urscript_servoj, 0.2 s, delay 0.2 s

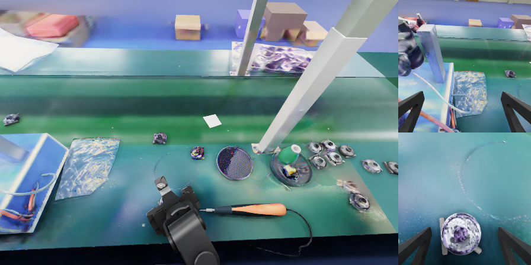R joints -1 8 16 -108 -12 13 68, 379 -91 21, 53 32 -79, 52 -85 0, 86. L joints 1 -8 7 142 11 4 -73, 357 239 261, 94 -1 -35, 0 -100 4, 99. Camera 258 -157 541, 59 -5 -81, -4 -100 3
servoj([-0.0123, 0.1467, 0.2776, -1.8776, -0.2128, 0.2281, 1.1882]) # right
rq_move(36) # right
servoj([0.0171, -0.1312, 0.1187, 2.4725, 0.1897, 0.0624, -1.2779]) # left
rq_move(2) # left

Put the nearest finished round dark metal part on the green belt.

servoj([-0.0062, 0.1447, 0.2964, -1.8643, -0.2008, 0.2144, 1.1662]) # right
rq_move(33) # right
